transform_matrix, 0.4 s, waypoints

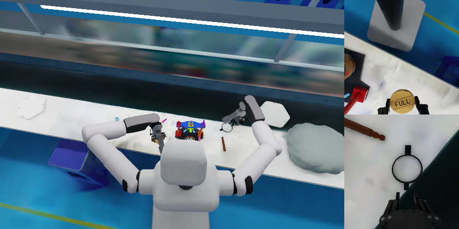R 493 -392 52, 0 0 -100, 91 41 0, 34. L 326 161 116, 0 0 -100, -33 94 0, 60. Camera -113 34 1297, 47 3 -88, 2 -100 -2
right matrix: -0.412 0.911 -0.003 0.493 0.911 0.412 -0.001 -0.392 0.000 -0.004 -1.000 0.052; gripper: 0.034
left matrix: -0.942 -0.335 -0.003 0.326 -0.335 0.942 0.000 0.161 0.003 0.001 -1.000 0.116; gripper: 0.060

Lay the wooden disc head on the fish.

right matrix: -0.413 0.911 -0.004 0.493 0.911 0.413 -0.003 -0.392 -0.001 -0.005 -1.000 0.052; gripper: 0.032
left matrix: -0.989 -0.146 -0.001 0.294 -0.146 0.989 -0.004 0.050 0.001 -0.004 -1.000 0.149; gripper: 0.020
